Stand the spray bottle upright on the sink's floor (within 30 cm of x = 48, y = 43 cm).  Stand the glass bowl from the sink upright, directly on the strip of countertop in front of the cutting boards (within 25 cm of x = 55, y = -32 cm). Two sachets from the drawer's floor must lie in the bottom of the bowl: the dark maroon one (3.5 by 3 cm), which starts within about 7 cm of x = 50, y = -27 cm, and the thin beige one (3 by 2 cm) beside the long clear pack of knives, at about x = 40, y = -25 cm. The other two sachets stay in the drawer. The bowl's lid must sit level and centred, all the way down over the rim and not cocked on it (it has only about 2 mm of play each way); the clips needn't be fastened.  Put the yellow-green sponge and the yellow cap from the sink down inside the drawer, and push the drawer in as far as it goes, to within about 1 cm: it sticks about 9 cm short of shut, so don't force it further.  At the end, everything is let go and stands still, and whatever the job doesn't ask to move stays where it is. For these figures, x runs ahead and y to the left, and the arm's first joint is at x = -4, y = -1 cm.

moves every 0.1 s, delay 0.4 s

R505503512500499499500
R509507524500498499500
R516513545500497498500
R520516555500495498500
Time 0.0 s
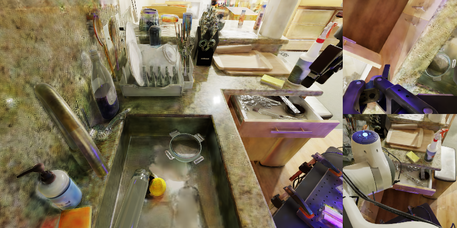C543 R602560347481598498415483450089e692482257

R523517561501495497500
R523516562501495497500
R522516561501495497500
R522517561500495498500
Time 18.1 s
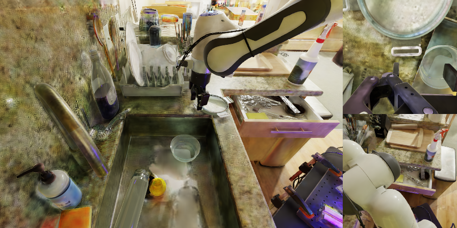C543 R533613386501600502527502404066e622495325

R482515449507518501487
R485522456507518500487
R489533471507517500475
R491538481506516500485
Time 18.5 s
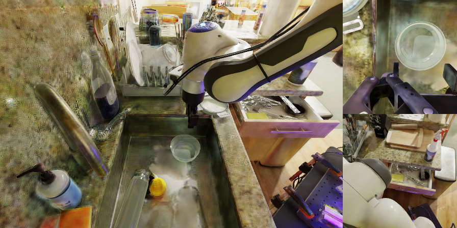C543 R524614361502599510503510401066e619492313

R496530494505511501479
R497521499503506501490
R499507501502503501493
R500502501
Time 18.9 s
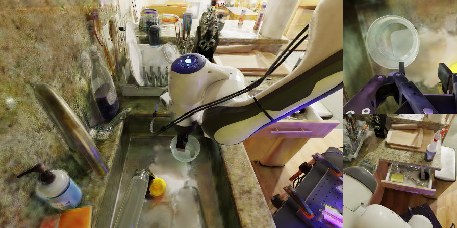C543 R519624344506598518478519404047e612495306

hold
hold
hold
hold
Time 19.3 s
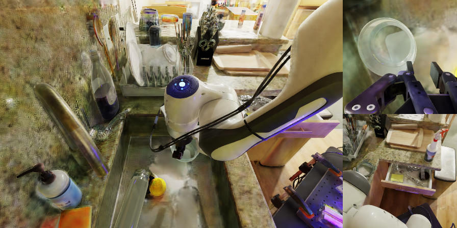C543 R518632343507598521470522407031e607500305

hold
hold
hold
hold
hold
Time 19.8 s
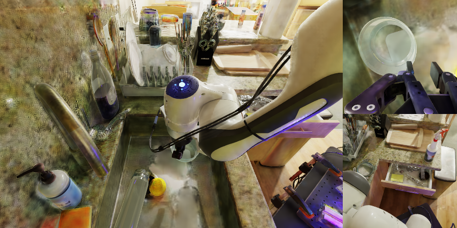C543 R518632343507597521470523407031e607500304

R501511502
R502522505
R502540509
R501548512
R500543511
R499535509
R499522506
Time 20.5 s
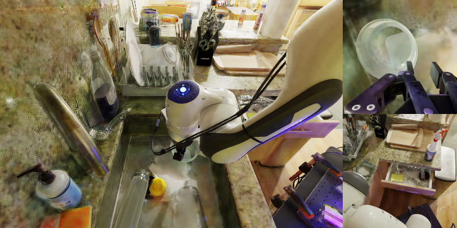C543 R519637344507597521470523407031e606502305

R499518505
R499510503500500500468
R499504501500500500468
R498500500500500500470
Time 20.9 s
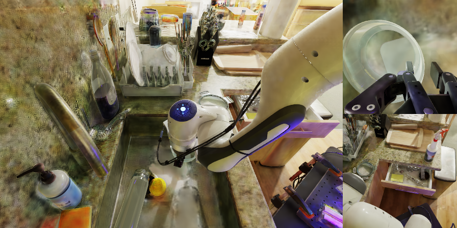C543 R520654348507597521470523407031e600511308

R499500500500500500481
R499500500500500500491
R499500500500500500493
R499500500500500500493
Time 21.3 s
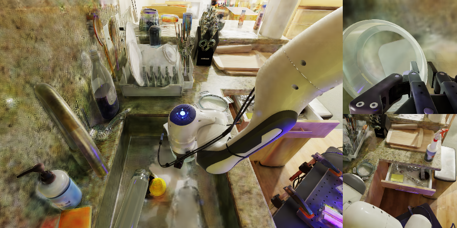C543 R520657349507597522470523407013e598514309

R500500500500500500493
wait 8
R500490500
R500479500
R500458500
R502444499499501499493
R503435499
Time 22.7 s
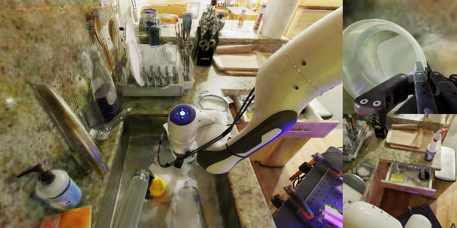C543 R520657349507597522470523407006e599513309

R503433499
R506437503500501500493
R510442506
R519456516499501500493
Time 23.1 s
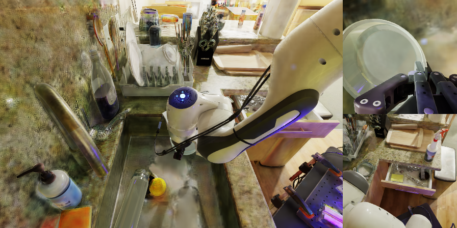C543 R519640349507597521469523408006e605504307

R524466523
R535482534499501500493
R540489541
R545496546500501500493
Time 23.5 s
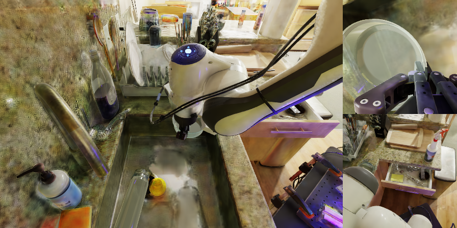C543 R522614351508597522467523408006e615492306

R545498547
R545499546500501501493
R546499546
R547499546
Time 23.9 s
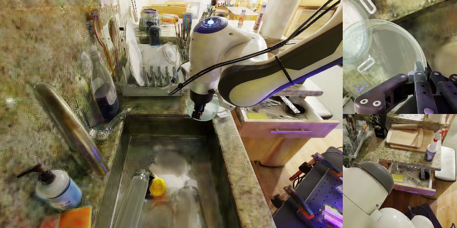C543 R536607367509597521466523409006e625486308

R547499545500501501493
R546499544
R547498544
R548498544499501501493
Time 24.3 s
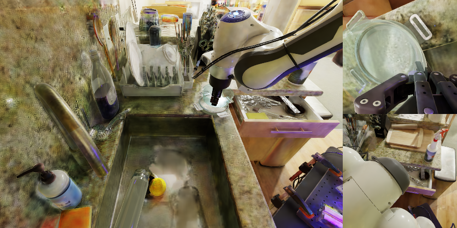C543 R555607387509597521464523409006e632483312

R549498543
R548499542
R547500543501500500493
R548500543500501500493
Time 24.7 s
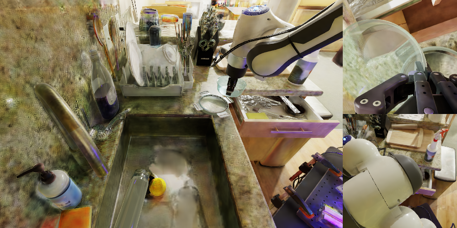C543 R576607407509597521463523410006e637483317

R548499543
R540503536
R531507528500501501493
R515517516
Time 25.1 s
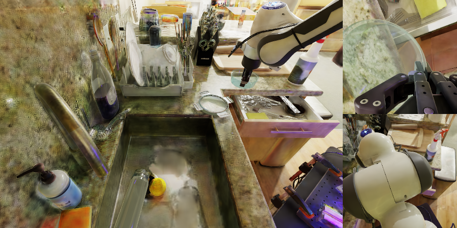C543 R597607424510597520461523411006e641483323

R508522510
R502521504
R499516502
R499506501
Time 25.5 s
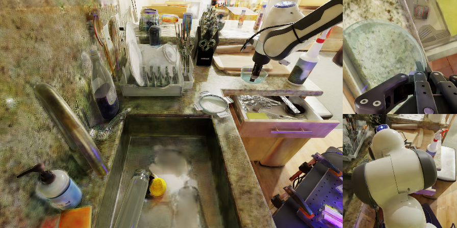C543 R613609438510598520460522411006e643486329

R499503501
R500501501501500501523
R499501501501500501523
R500501500500500500523
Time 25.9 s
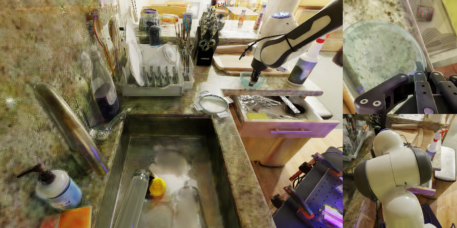C543 R614617439510598520460522411006e641490334

R500501499500500500513
hold
hold
hold
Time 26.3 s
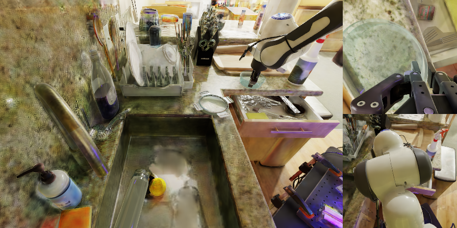C543 R614618439509597520460522411020e641490334

hold
hold
hold
hold
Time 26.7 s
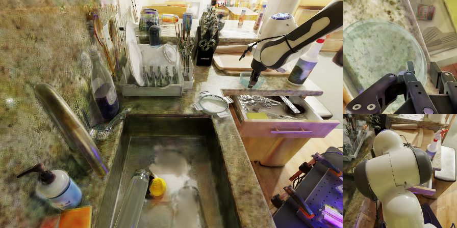C543 R614618439509597520460522411029e641489333

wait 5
R499488499
R499476497
R500468493500502500500
R502471491500504500500
R505484487502510502500
R507492484504516503500
R511499478506522505500
R512503476507525506500
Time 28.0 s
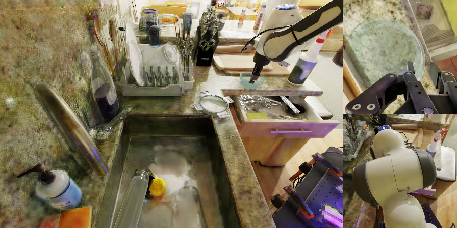C543 R614609438509597521458523412029e643486329

R513507478508526506500
R512509481508527506500
R510511484508527506500
R510512486507527506500
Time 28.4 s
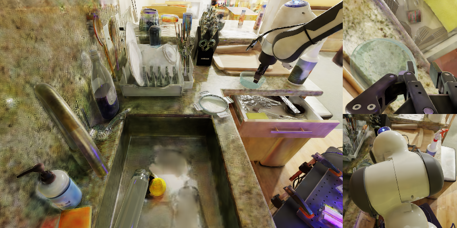C543 R616606432509597524435524428029e646482323

R509513489507527506500
R508515491508527506500
R507519495508527506510
R506522497508527506510
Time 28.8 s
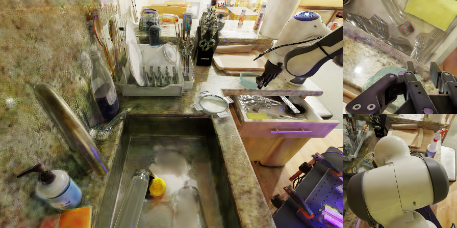C543 R621611424510595530410522463029e647480319

R505522501507527506509
R504524502507527505500
R503523504506524505500
R502521505506521504500
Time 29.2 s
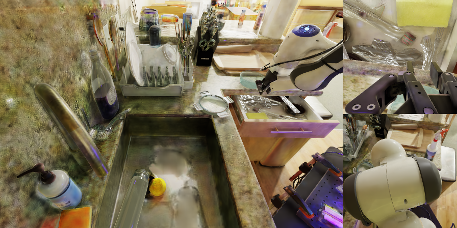C543 R624618421515592535401514504035e643481319

R501514504504514503500
R501509503503509502500
R501503502501505502500
hold
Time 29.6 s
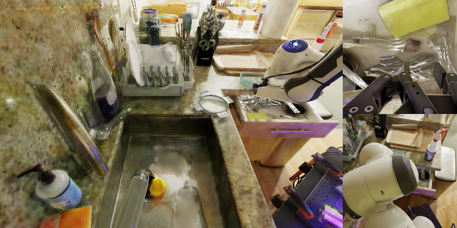C543 R626627421521591537409504541039e632487322

hold
hold
hold
hold
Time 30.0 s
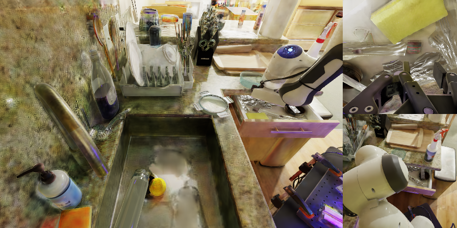C543 R627630422523590538414500552039e627491323

hold
hold
hold
hold
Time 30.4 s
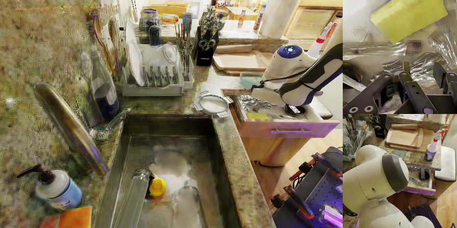C543 R627630422522590537414500552039e627491323

hold
R504510506500496499500
R508519512500491499500
R513535521501490500500
R513543524501490501500
R508540522501494501500
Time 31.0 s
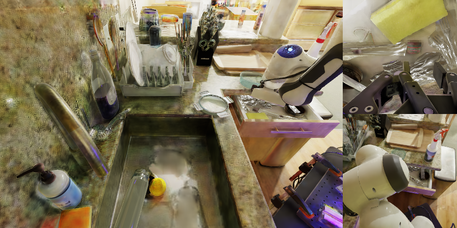C543 R627631422522590537414500551039e627492324

R505533518
R502521511
R501516507
R501509504
